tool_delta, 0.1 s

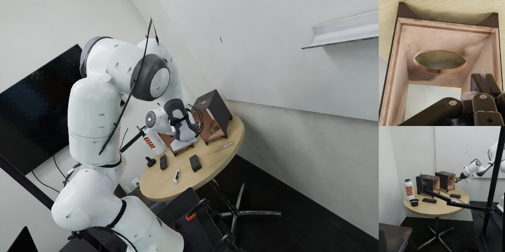R -230 424 1018, 20 70 68, -97 5 24, 4. Camera 579, -22 34 92, 84 54 0

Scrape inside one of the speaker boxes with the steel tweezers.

R527502533491512502496
